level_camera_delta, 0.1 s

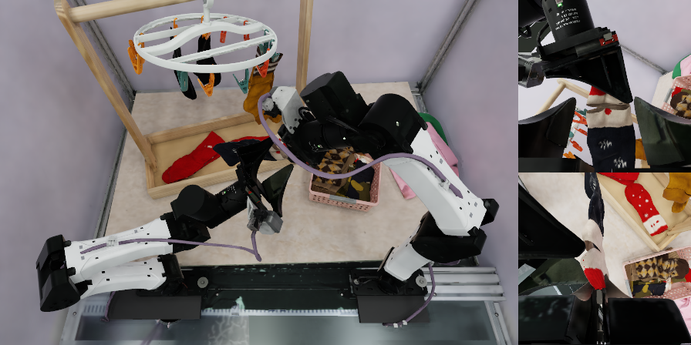R 46 576 357, -60 73 34, 49 0 87, 3. L 20 557 341, 86 -33 40, 44 87 -23, 83. Camera 955, -4 88 48, 100 4 0

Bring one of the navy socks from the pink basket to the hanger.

R500500500500500500497 L504502506498502501501
